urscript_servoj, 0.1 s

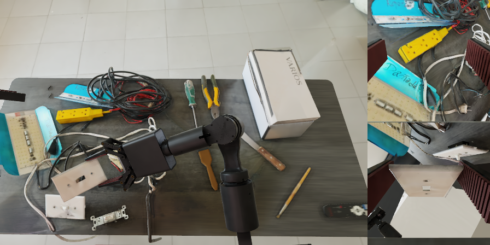R joints -84 90 110 -111 79 99 75, 344 -41 140, -11 87 -48, -75 -39 -54, 69. L joints 31 26 -28 -99 -103 33 -24, 556 210 170, 29 -67 -69, -43 -73 53, 83. Camera 174 -272 764, 45 0 -89, 1 -100 0
servoj([-1.4722, 1.5697, 1.9280, -1.9313, 1.3755, 1.7324, 1.3114]) # right
rq_move(50) # right
servoj([0.5391, 0.4593, -0.4837, -1.7250, -1.7965, 0.5815, -0.4202]) # left
rq_move(9) # left

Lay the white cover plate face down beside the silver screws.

servoj([-1.4071, 1.5836, 1.9192, -1.7921, 1.4485, 1.6588, 1.0209]) # right
rq_move(172) # right
servoj([0.6774, 0.5915, -0.7324, -1.4502, -2.2848, 0.8385, -0.0105]) # left
rq_move(1) # left
